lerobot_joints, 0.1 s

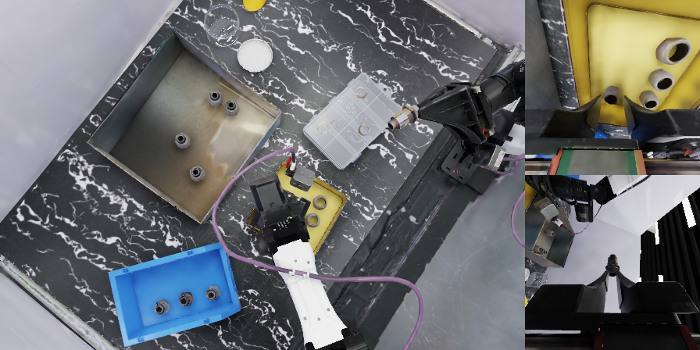R joints 5 20 25 2 -63 -107, 178 -150 328, 37 93 3, -39 12 91, 18. L joints -34 100 59 -35 8 42, 273 121 31, 13 -27 -95, -97 -23 -7, 46. Camera 274 166 1027, 8 -11 -99, -80 -59 0
{"right_j1.pos": 5.0, "right_j2.pos": 19.7, "right_j3.pos": 24.7, "right_j4.pos": 1.7, "right_j5.pos": -62.8, "right_j6.pos": -107.1, "right_grip.pos": 19, "left_j1.pos": -33.8, "left_j2.pos": 99.5, "left_j3.pos": 59.2, "left_j4.pos": -34.7, "left_j5.pos": 7.9, "left_j6.pos": 42.4, "left_grip.pos": 50}

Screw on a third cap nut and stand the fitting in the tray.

{"right_j1.pos": 5.0, "right_j2.pos": 19.7, "right_j3.pos": 24.7, "right_j4.pos": 1.7, "right_j5.pos": -62.8, "right_j6.pos": -107.0, "right_grip.pos": 0, "left_j1.pos": -33.9, "left_j2.pos": 100.0, "left_j3.pos": 58.7, "left_j4.pos": -33.1, "left_j5.pos": 8.3, "left_j6.pos": 42.7, "left_grip.pos": 50}
